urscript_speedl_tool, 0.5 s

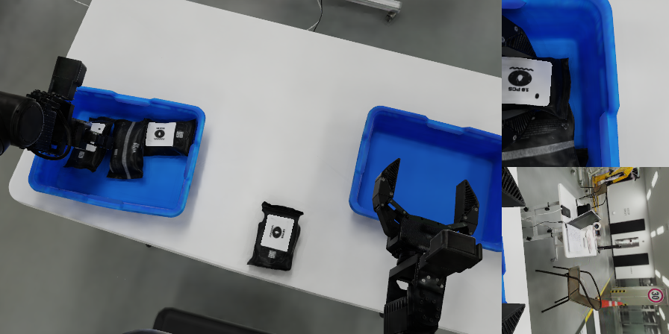R 281 731 237, 27 18 95, 95 9 -29, 103. L -337 985 373, 7 97 24, 97 0 -25, 59. Camera 1013, 0 95 30, 100 0 0

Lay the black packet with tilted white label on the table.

speedl(in_tool([0.000, 0.000, 0.000, 0.00, 0.00, 0.00]), a=5) # right
rq_move(0) # right
speedl(in_tool([0.025, 0.017, -0.141, 0.00, 0.01, 0.00]), a=5) # left
rq_move(210) # left
